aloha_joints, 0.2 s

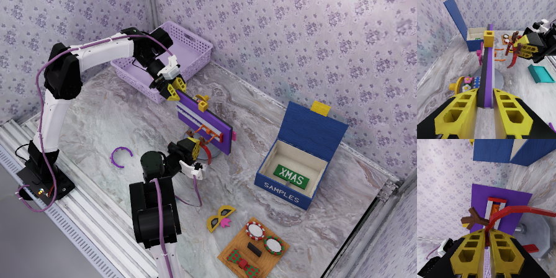R joints 55 108 39 66 54 83, 353 -43 149, 100 0 -4, -4 -17 -99, 5. L joints -7 125 111 -63 60 75, 443 115 173, 2 -87 -50, -100 -4 2, 19. Camera -68 -481 1057, 42 38 -82, 67 -74 -1
[-0.125, 2.185, 1.940, -1.106, 1.042, 1.301, 0.21, 0.955, 1.881, 0.680, 1.144, 0.949, 1.444, 0.05]

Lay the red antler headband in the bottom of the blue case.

[-0.125, 2.185, 1.940, -1.106, 1.042, 1.301, 0.20, 0.839, 1.586, 0.620, 0.600, 0.759, 1.148, 0.00]
